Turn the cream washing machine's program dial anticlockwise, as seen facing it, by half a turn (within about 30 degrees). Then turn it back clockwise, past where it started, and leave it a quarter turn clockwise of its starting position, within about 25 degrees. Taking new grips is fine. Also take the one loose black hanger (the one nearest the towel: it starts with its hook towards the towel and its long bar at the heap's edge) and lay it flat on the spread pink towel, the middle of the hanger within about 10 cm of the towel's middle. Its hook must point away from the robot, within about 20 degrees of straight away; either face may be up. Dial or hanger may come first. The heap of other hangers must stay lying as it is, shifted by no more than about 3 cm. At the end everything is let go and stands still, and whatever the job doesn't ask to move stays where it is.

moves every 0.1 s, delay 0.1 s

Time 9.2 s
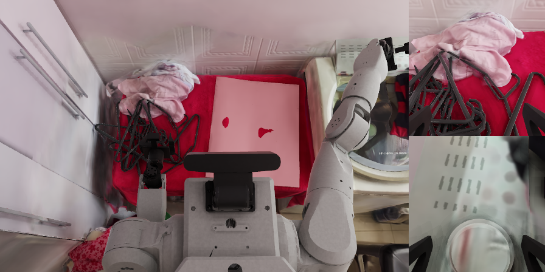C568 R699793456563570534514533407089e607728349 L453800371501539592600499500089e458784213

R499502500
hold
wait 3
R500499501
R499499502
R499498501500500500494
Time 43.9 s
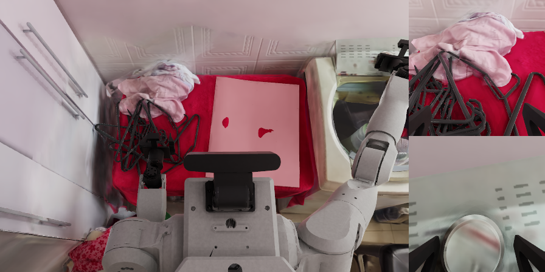C568 R697792457515556582598502480070e627748323 L453800371501539592600499500089e458784213

R500500500500500500489
R500500500500500500489
R502500499500501499489
R502500499500501500489
R503500499500501500494
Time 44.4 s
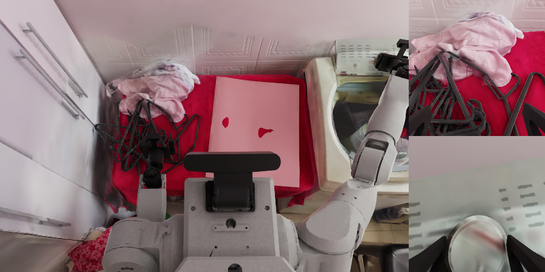C568 R696792457515556582598502481059e627748323 L453800371501539592600499500089e458784213

R502500499500501500494
R501500500500508502494
R501500500501515505505
R502501499501518506500
R498501500501517506500
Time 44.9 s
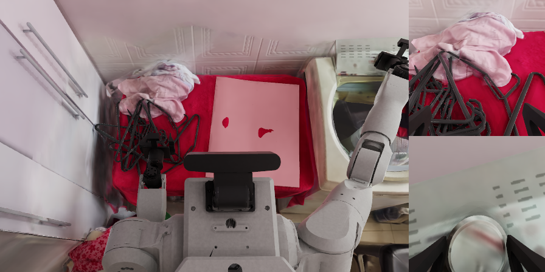C568 R696792457525557579593508465059e623751324 L453800371501539592600499500089e458784213

R498502500500517506500
R497502501501517507500
R497501501501517507500
R497502501501517507500
R496502501501517507500
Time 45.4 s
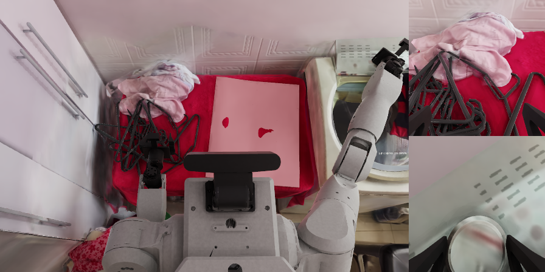C568 R697792457543559569576518438058e613753329 L453800371501539592600499500089e458784213

R496501501501517507500
R496501501501517507505
R496502502501517507500
R496501502501517507500
R496502502501517507500
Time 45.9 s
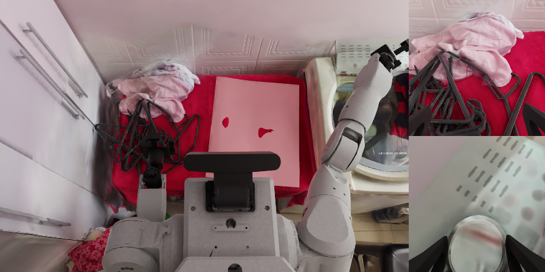C568 R697792456556563554551525418057e606749337 L453800371501539592600499500089e458784213

R496502502501510505500
R496501503501502503500
R497502502501499501505
R498501502
R497502502
R498501501
R498501501
R499502501
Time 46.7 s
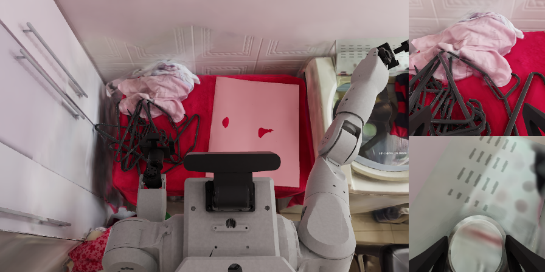C568 R697792456559564549542528414057e604745341 L453800371501539592600499500089e458784213

hold
hold
R499501501500499501533
R499501501500499501533
R500500500499500500523
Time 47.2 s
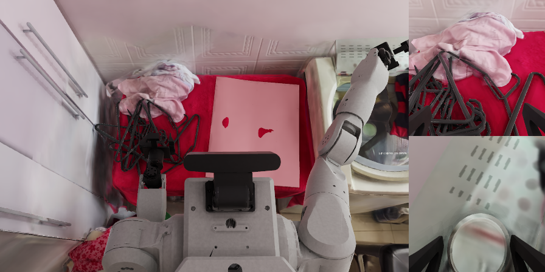C568 R696793456557565550543529414084e604745341 L453800371501539592600499500089e458784213

R501497500500500499505
hold
hold
hold
R498486495499495499500
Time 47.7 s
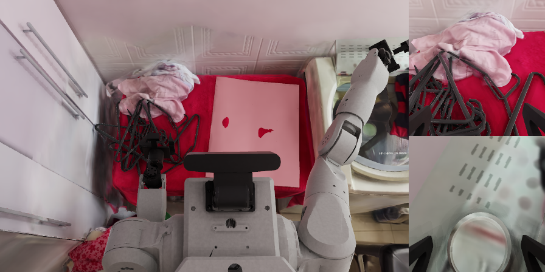C568 R697793456557565550543529414088e604747340 L453800371501539592600499500089e458784213

R496472490498489498500
R499478491499491497500
R498480490499491497500
R495475488497488498500
R498478491499491498500 Le493500500
